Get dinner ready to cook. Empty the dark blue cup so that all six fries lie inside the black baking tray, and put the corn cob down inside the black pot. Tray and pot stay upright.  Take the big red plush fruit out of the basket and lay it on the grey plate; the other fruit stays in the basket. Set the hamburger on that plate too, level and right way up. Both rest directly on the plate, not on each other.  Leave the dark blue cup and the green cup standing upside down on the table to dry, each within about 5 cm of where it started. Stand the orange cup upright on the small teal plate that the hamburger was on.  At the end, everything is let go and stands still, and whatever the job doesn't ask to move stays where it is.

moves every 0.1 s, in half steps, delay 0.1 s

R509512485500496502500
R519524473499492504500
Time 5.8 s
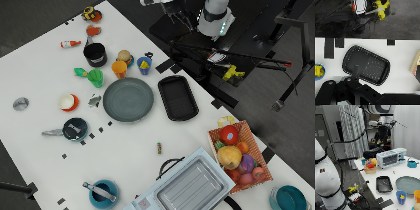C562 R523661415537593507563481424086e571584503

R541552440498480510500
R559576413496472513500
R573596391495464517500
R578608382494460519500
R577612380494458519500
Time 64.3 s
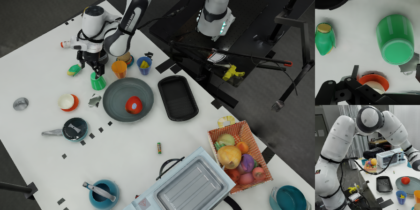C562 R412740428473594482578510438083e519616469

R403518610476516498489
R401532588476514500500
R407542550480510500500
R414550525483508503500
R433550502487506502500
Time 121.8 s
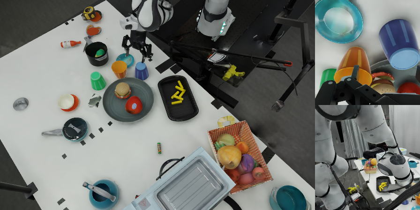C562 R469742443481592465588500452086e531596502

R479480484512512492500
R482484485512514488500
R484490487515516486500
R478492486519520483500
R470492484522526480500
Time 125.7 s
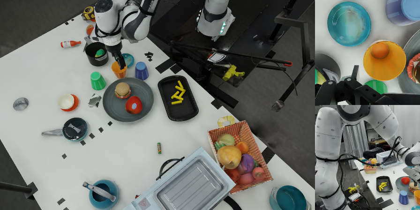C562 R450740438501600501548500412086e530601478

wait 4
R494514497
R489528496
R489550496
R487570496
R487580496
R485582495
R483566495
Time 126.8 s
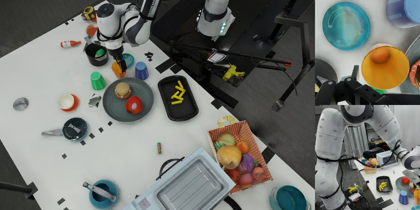C562 R451747438501600501548500412086e528604477

R481550492
R483530495
R488520498
R488514498
R488512498
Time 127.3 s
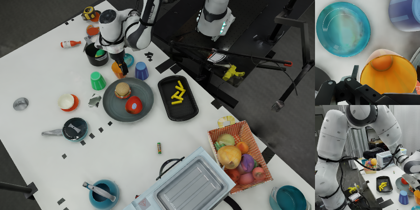C562 R452753438501600501548500412086e525607475

R488512498
R488512498
R488512498500500502460
R490510498500500502460
R492508497500500500460
R494506499500500500460
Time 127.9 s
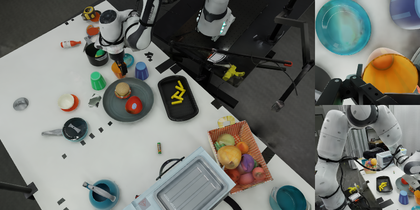C562 R451754438500600500548500412075e525607475

R496508501500500500460
R496508501500500500460
R496508501500500500460
R496508501
R496508501
R498508502
R498508502
R498508502
R498508502
R498508502
R498508502
R498508502
R498508502
R498508502
R498508502
R497486504
R499464508
R507446550502494498490
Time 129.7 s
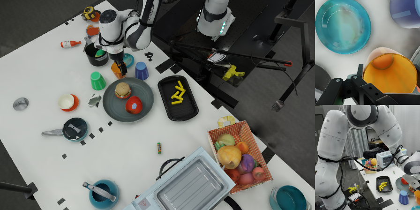C562 R450754438500600500548500412074e525607476

R518426593502488498490
R530436627502484498490
R541450644502482498490
R544482614502486498490
R539508576502488500490
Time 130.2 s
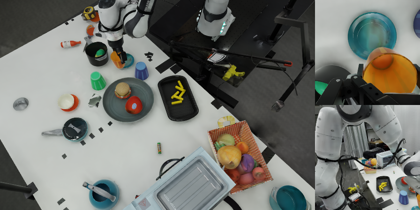C562 R450748454500600500554500416073e527602482

R530516536502492500490
R522516512
R514512501
R509510498
R509504498
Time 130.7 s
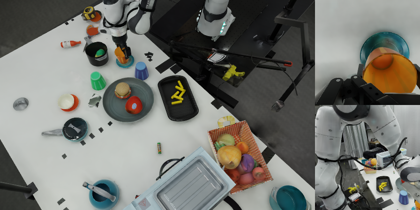C562 R453752461501600500558500418073e527601485

R508500499
R508500499
R508500499
R508500499
R508500499
R508500499500500500514
R508500499500500500513
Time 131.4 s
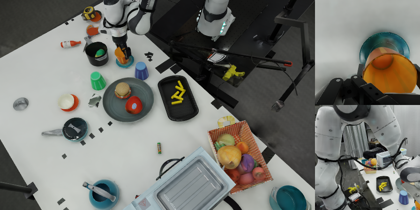C562 R453752461500600500558500418073e527602485

R508500499500500500513
R506498499500500500507
R502496498
R501494496
R500494498
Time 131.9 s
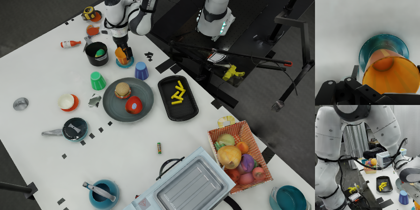C562 R454753461500600500558500419086e526602484

R500494498
R500494500
R500494500
R500494502
R500494502
R502496502
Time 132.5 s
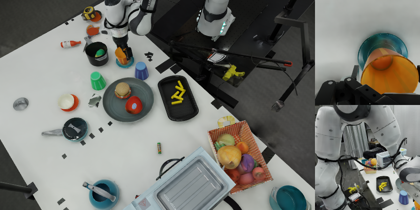C562 R454753461500600500558500419086e527602484

R502498502
R504500503
R504500503
hold
hold
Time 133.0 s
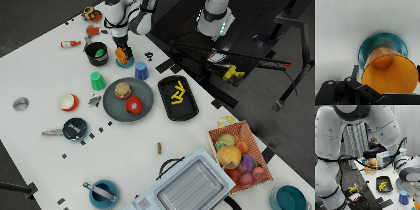C562 R454753461500600500558500418086e528601485

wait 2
R500486500
R500472500
R502436500
R502404500
R502388502
R503384505
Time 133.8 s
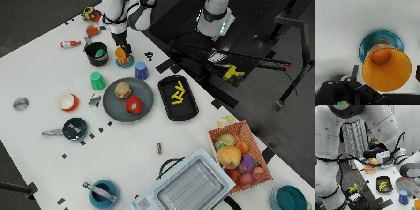C562 R453742460501600499558499418086e533597487

R507408507
R506436509
R506468511
R502490511
R500502510506500501500
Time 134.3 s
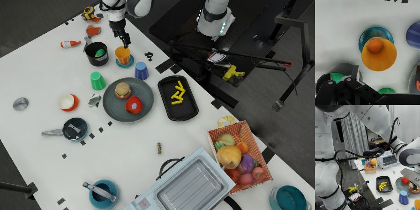C562 R454729460501600498558498418086e542592491

R498504510506500501500
R496504509506500501500
R494502509506500501500
R495502505
R495502503
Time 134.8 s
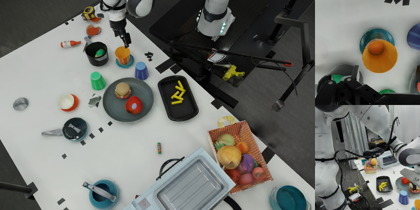C562 R455729461500600499558499419086e542592491

R496502501
R496502499
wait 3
R496502499
R496502499
R496502499
R496500499
hold
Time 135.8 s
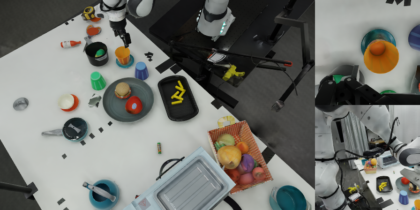C562 R454729461500600500558500418086e542592491

hold
hold
hold
hold
hold
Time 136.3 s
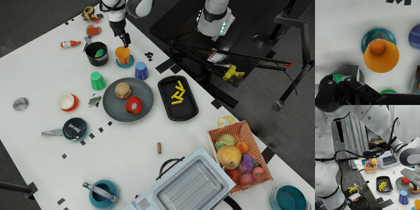C562 R454729461500600500558500418086e541592491

hold
hold
hold
hold
hold
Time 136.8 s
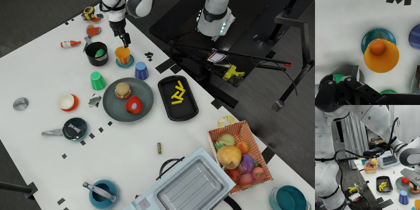C562 R454729461500600500558500418086e541592491

hold
hold
hold
hold
hold
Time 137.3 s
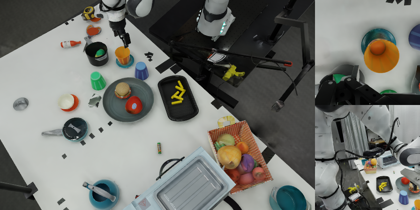C562 R454729461500600500558500418086e541592491

done
